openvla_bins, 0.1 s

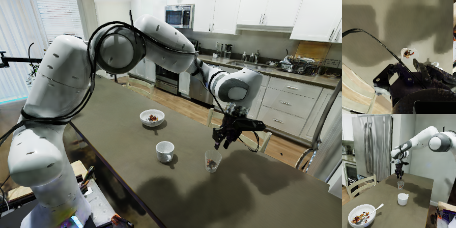R 227 146 752, -21 88 42, -93 -4 -37, 45. Camera 617, 2 -87 -49

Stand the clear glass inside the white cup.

128 132 130 128 128 128 131
